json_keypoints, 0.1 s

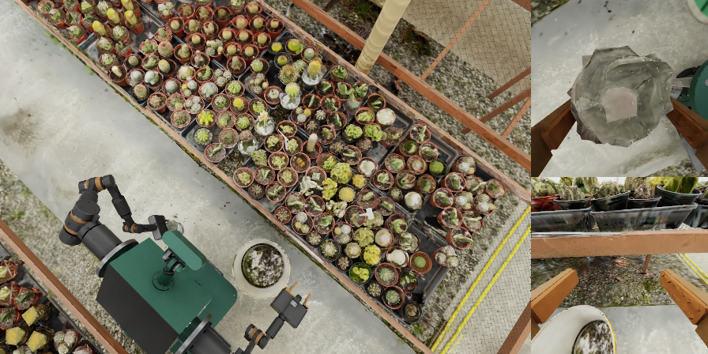R 349 -430 727, 93 -1 -37, -2 -100 -2, 72. L 92 350 309, 27 -13 -95, -44 -90 0, 69. Camera 365 -195 2204, 18 16 -97, 66 -75 0
{"right": {"points": [237.4, -428.6, 771.0, 349.9, -383.9, 727.9, 348.1, -475.8, 726.0]}, "left": {"points": [58.8, 366.4, 423.2, 72.3, 310.4, 309.0, 111.1, 390.2, 308.9]}}

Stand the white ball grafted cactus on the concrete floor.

{"right": {"points": [238.2, -427.0, 771.8, 350.7, -382.6, 728.9, 349.0, -473.6, 727.0]}, "left": {"points": [13.9, 366.1, 376.9, 38.0, 329.3, 262.7, 57.5, 373.1, 262.7]}}
